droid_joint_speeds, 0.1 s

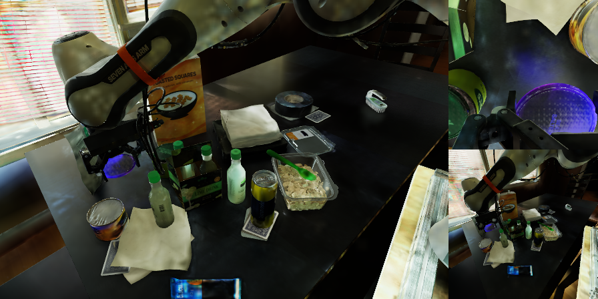R joints 14 60 8 -65 -11 126 39, 728 248 101, 2 -3 -100, 25 97 -2, 82. Camera 178 490 560, 51 -62 -60, -79 -61 -4

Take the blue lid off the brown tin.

[-0.01, 0.44, -0.01, 0.39, -0.01, 0.07, -0.05, 0.52]
